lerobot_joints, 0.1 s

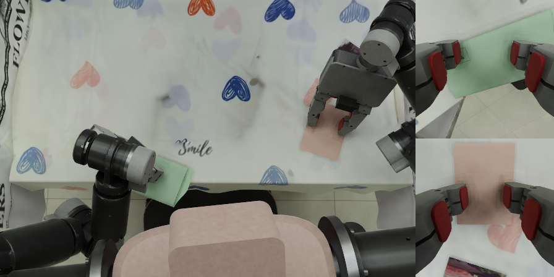R joints -52 86 -123 93 45 -128 73, 315 -324 16, -26 11 -96, 42 91 -1, 64. L joints -101 -122 -55 111 -156 130 22, 269 164 22, 9 -9 -99, -75 -67 -1, 90. Camera 81 16 1173, 19 -2 -98, -11 -99 0
{"right_j1.pos": -52.2, "right_j2.pos": 85.9, "right_j3.pos": -122.9, "right_j4.pos": 92.6, "right_j5.pos": 44.8, "right_j6.pos": -127.6, "right_j7.pos": 73.4, "right_grip.pos": 61, "left_j1.pos": -101.1, "left_j2.pos": -122.2, "left_j3.pos": -55.5, "left_j4.pos": 111.2, "left_j5.pos": -156.1, "left_j6.pos": 129.9, "left_j7.pos": 21.7, "left_grip.pos": 85}

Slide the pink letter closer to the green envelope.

{"right_j1.pos": -53.1, "right_j2.pos": 86.8, "right_j3.pos": -124.7, "right_j4.pos": 94.5, "right_j5.pos": 45.3, "right_j6.pos": -128.8, "right_j7.pos": 72.8, "right_grip.pos": 60, "left_j1.pos": -101.1, "left_j2.pos": -122.2, "left_j3.pos": -55.5, "left_j4.pos": 111.2, "left_j5.pos": -156.1, "left_j6.pos": 129.9, "left_j7.pos": 21.7, "left_grip.pos": 84}
